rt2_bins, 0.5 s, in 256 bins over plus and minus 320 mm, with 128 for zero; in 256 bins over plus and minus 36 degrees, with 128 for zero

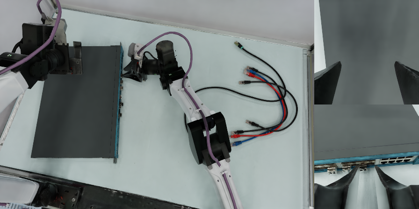R 482 159 38, -10 98 -18, 99 11 0, 26. L 425 340 137, 59 21 -78, 19 -97 -12, 88. Camera 155 -39 752, 29 7 -95, 20 -98 -1

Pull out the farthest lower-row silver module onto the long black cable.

0 128 128 128 128 128 129 180 128 128 128 128 128 128 0
